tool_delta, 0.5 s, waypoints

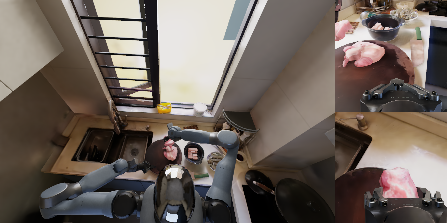R 31 1091 585, -12 94 32, 93 0 38, 72. L -78 1122 349, 77 61 19, 23 0 -97, 0. Camera 1433, 1 76 64, 100 -2 0

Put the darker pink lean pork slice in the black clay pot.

R454548484495508510489 L500500500500500500500
